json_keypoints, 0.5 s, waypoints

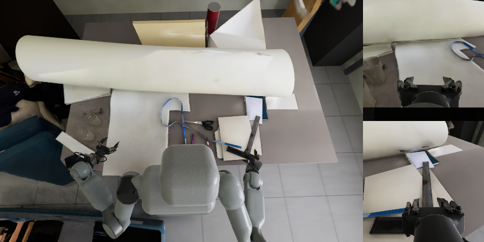R 223 -516 61, 71 -30 -64, -39 -92 -1, 52. L 295 446 148, 75 -32 -57, -38 -93 3, 89. Camera 18 -18 1337, 32 0 -95, -3 -100 0
{"right": {"points": [137.4, -480.3, 137.6, 236.9, -482.4, 61.5, 208.8, -549.0, 60.9]}, "left": {"points": [204.6, 484.6, 216.5, 274.5, 395.2, 149.3, 315.6, 496.6, 146.3]}}

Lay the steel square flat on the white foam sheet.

{"right": {"points": [134.2, -478.6, 99.3, 233.0, -480.3, 22.3, 205.3, -547.0, 22.1]}}
